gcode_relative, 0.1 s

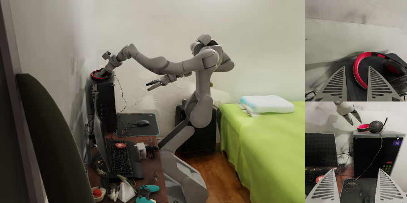R 353 -267 380, 92 -2 -39, -1 -100 3, 119. L 729 -269 496, 66 -47 -59, -41 -88 25, 63. Camera 549 1780 1007, -11 -93 -34, -99 11 0

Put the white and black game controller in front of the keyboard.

T1 G91 G1 X0.0 Y0.0 Z0.0 A0.0 B0.0 C0.0 S118.8
T2 G91 G1 X-0.7 Y1.8 Z2.3 A0.2 B-0.2 C0.0 S70.2
